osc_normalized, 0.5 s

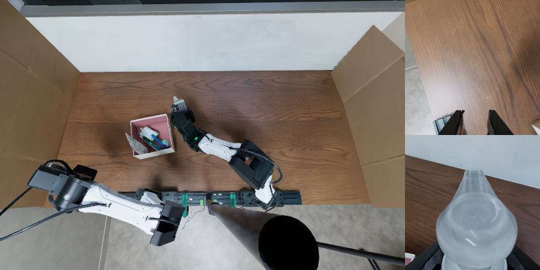R 416 141 169, 89 31 -34, 35 -94 4, 42. L 79 470 267, 19 53 -83, 94 -33 0, 19. Camera 28 31 907, 32 0 -95, -1 -100 0

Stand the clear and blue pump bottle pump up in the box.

[-0.015, 0.206, 0.403, 0.144, -0.141, 0.177, 1.00, 0.000, 0.000, 0.000, 0.000, 0.000, 0.000, 0.58]
